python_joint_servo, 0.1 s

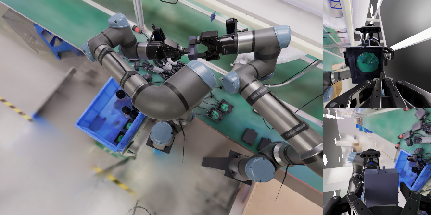R joints -39 -91 -101 -21 137 64, 333 246 672, -21 90 -37, 8 -37 -93, 87. L joints -28 -92 -100 -193 62 106, 297 261 700, 4 -93 37, -9 36 93, 3. Camera -112 215 1239, 28 11 -96, 35 -94 0
right.servo_j([-0.683, -1.595, -1.757, -0.373, 2.397, 1.115])
right.gripper.move(0.087)
left.servo_j([-0.492, -1.606, -1.742, -3.364, 1.074, 1.852])
left.gripper.move(0.003)

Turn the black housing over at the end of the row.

right.servo_j([-0.683, -1.595, -1.757, -0.374, 2.399, 1.115])
right.gripper.move(0.047)
left.gripper.move(0.000)
